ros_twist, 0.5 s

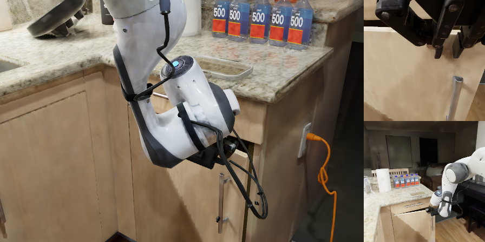R 742 -1 -179, 54 -5 -84, -10 -99 -1, 22. Camera -39 -345 328, 78 46 -43, 51 -86 0

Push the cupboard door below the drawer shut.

twist: {linear: {x: 0.059, y: -0.010, z: 0.000}, angular: {x: -0.01, y: -0.14, z: 0.00}}
gripper: {position: 0.022}
